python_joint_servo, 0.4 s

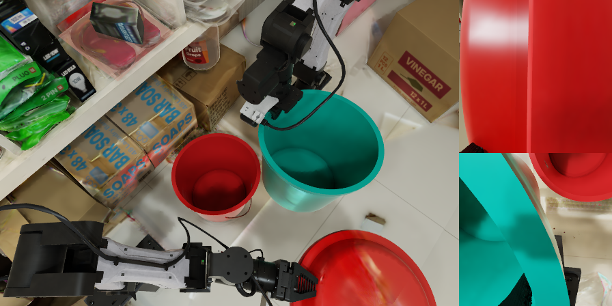R joints 93 79 74 -83 -7 3, -32 -143 498, -13 2 -99, 99 0 -13, 7. L joints -138 83 28 49 11 92, -333 117 514, -86 -50 -11, 9 6 -99, 42. Camera -217 237 1163, 27 -31 -91, -75 -66 0
right.servo_j([1.623, 1.383, 1.289, -1.444, -0.117, 0.047])
right.gripper.move(0.007)
left.servo_j([-2.408, 1.453, 0.490, 0.856, 0.198, 1.602])
left.gripper.move(0.042)

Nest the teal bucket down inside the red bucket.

right.servo_j([1.469, 1.455, 1.392, -1.466, -0.109, 0.271])
right.gripper.move(0.000)
left.gripper.move(0.036)
